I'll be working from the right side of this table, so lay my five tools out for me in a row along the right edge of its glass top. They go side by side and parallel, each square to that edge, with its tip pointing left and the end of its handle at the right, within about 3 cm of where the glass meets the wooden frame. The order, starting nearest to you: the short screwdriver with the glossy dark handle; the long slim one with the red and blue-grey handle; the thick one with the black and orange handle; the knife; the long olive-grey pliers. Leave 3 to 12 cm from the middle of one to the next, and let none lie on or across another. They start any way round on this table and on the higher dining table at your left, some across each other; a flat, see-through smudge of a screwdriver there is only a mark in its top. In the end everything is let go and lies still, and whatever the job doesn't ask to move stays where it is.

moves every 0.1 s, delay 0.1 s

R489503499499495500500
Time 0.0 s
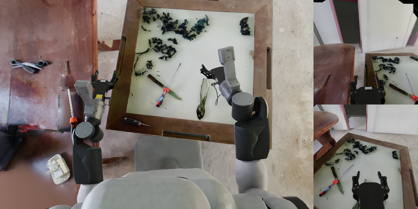C577 R543683329484560578598498522070e569673206 L433681323508530595600501492071e431669180

R479506498497490499500
R462511497495482498500
R449513496493476497500
R442516494492471495492
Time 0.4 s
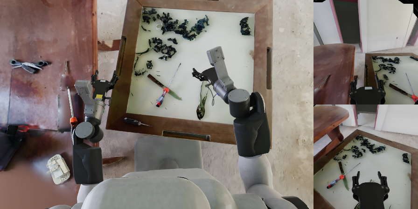C577 R528687327467566567590499544070e575670214 L433681323508530595600501492071e431669180

R439516495493468494492
R443516494494465492491
R447515493495463490495e521462573
R458513494496463489493
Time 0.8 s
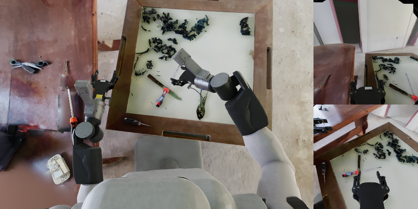C577 R502695322446576536556500583060e584660236 L433681323508530595600501492071e431669180

R465511494497463489495
R474510494499464489494
R478509492500464489500
R485507490502463490500
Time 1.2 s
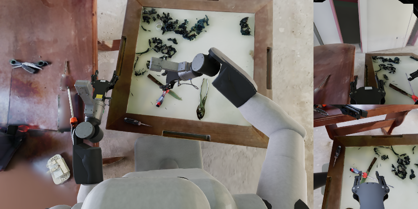C577 R489701317448585502504500600052e582646260 L433681323508530595600501492071e431669180

R490506488503463490500
R497506487503464490500
R499505485504463491500e476470526
R502505487505466493500e481470522
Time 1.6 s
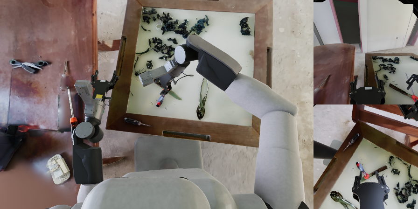C577 R486704309464591480450500587052e573636272 L433681323508530595600501492071e431669180

R507504488506469493500
R507503489505473494500
R505503488504475496500
R504502492504482497500e493482508
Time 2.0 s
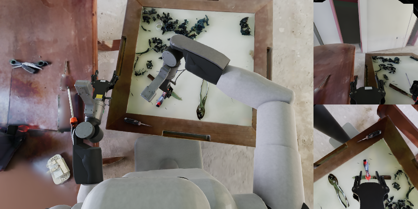C577 R489706303482595475417499556052e567628278 L433681323508530595600501492071e431669180

R504501495503488497500
R502500499502493499500
hold
hold
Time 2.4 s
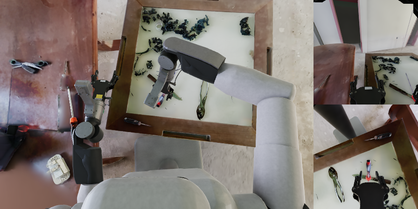C577 R490706303485596475413500549052e568625279 L433681323508530595600501492071e431669180

hold
R512500501503498501500
R524500501506496502500
R545500503510494503504
R559500503512491503500e557474482
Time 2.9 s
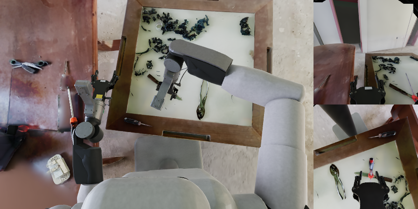C577 R498706303484597483410493543053e577622275 L433681323508530595600501492071e431669180

R568501503511491499506e554470479
R572499505511491495500
R565499504509492493500
R560499502507493491500
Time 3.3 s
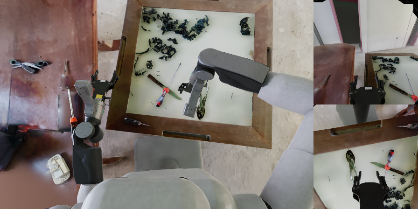C577 R526707304491600497404492529058e595614267 L433681323508530595600501492071e431669180

R543499501505494492500
R530499501503496494500e509486494
R514500500501498497500e503489499
R505499502
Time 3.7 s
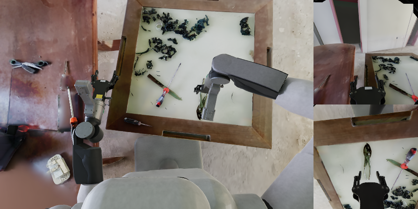C577 R539707304500600501402500522058e601610263 L433681323508530595600501492071e431669180

hold
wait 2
R500510502
R501520503500499500500
R502528500
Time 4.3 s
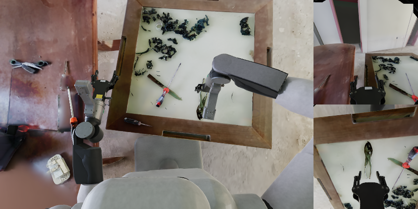C577 R540711306500600502402499521058e600611264 L433681323508530595600501492071e431669180

R502531500499499500500
R501526498
R500520497
R499512498e495501504
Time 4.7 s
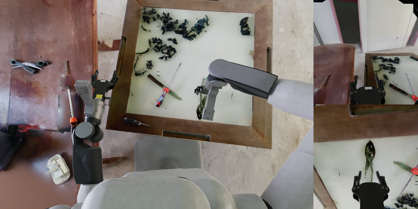C577 R540721306500600502402499520058e597614265 L433681323508530595600501492071e431669180

R500508499e496499504
R500503501500500499460
R500501501501500500460
R500500500500500500460
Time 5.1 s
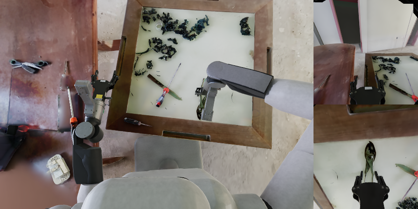C577 R540722306500600502402499520036e597614266 L433681323508530595600501492071e431669180

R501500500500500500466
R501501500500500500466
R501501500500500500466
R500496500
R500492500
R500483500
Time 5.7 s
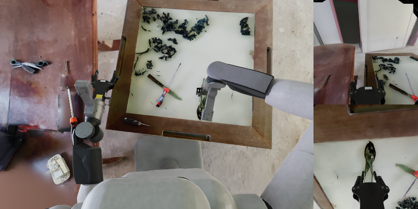C577 R540720305500600501402500520036e597613265 L433681323508530595600501492071e431669180

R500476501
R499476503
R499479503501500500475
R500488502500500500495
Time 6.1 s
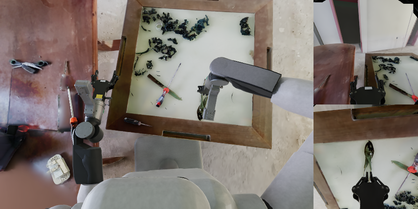C577 R540713305500600501402500520000e599610265 L433681323508530595600501492071e431669180

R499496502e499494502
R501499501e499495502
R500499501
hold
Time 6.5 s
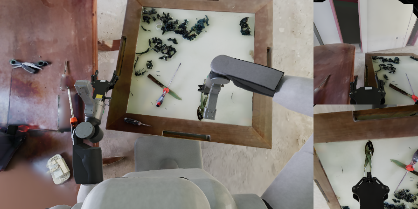C577 R540711306500600501402500520000e599609265 L433681323508530595600501492071e431669180

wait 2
R499502498500501500540
R500503497500502500540
R501505495500501500540
R502507495500501500530
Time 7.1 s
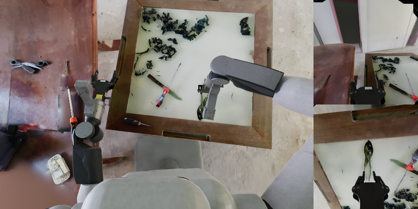C577 R540713305500600502402499522048e599609265 L433681323508530595600501492071e431669180

R503507496500502500517
R502507497500501500507
R502508498e496497504
R502507499e496496504
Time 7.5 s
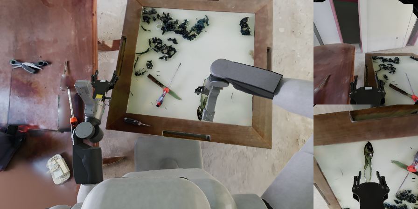C577 R540715304499600502403499523059e599610265 L433681323508530595600501492071e431669180

R502505501
R500506501
R501507500
R501507499
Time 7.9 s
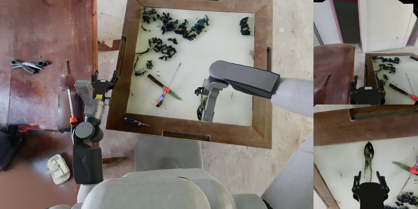C577 R540717304499600502403499523059e598609265 L433681323508530595600501492071e431669180

R501508499
R501507499
R501507500
R501507500
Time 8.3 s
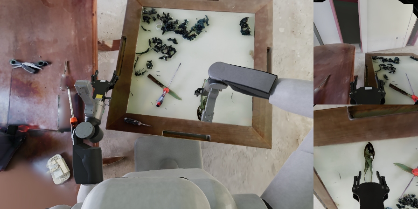C577 R540720305499600502403499523059e597611266 L433681323508530595600501492071e431669180

R501507499
R501506499
R501504499
R501503500
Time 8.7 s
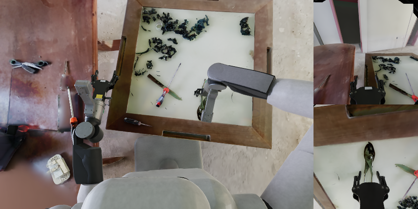C577 R540722304499600502403499523059e597611266 L433681323508530595600501492071e431669180

R501502500
R501502500
R501503499
R501503499
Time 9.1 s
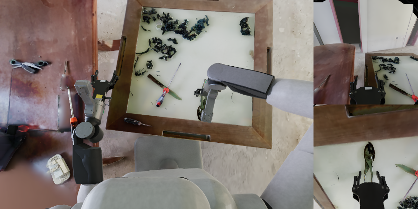C577 R540722304499600502403499523059e597612266 L433681323508530595600501492071e431669180

R501503499
R501503500
R501503500
R501503500
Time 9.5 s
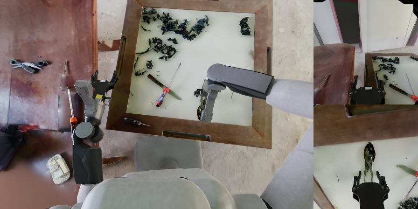C577 R540723305499600502403499523060e596612267 L433681323508530595600501492071e431669180

R500500500
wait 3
R500500500500500500460
R500500500500500500460
R500500500500500500460
R500500500500500500466
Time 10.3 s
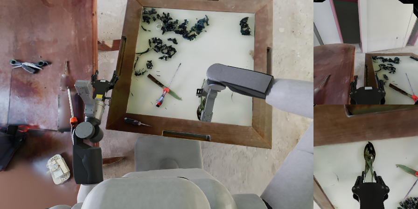C577 R540723305500600502403499523036e596612267 L433681323508530595600501492071e431669180

R500500500500500500465
R500500500500500500465
hold
R500499500
R500494500
R500490500
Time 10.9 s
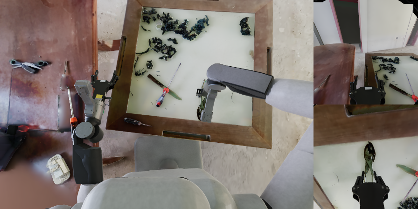C577 R540722304500600502403499523036e597611266 L433681323508530595600501492071e431669180

R501482502
R500477502
R500476503
R500478503
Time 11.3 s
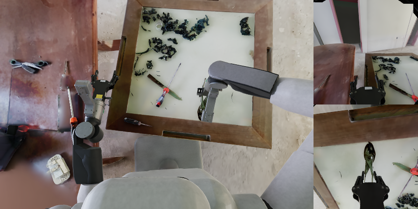C577 R540715304500600501403499523036e598609265 L433681323508530595600501492071e431669180

R500487503
R500494503
R501498501
R501498501
